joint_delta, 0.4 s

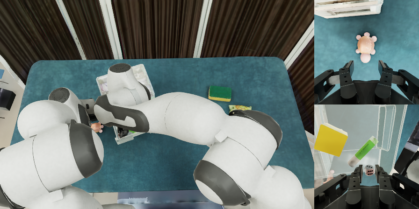R joints 48 24 -1 -107 21 120 59, 354 233 160, -32 10 -94, -89 -39 26, 26. L joints 6 5 14 -153 -5 163 52, 416 412 91, 10 3 -99, -95 -30 -11, 50. Camera -15 56 1129, 46 3 -89, 2 -100 -2

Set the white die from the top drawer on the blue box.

R503495500486499521500474 L500500500500500500500499
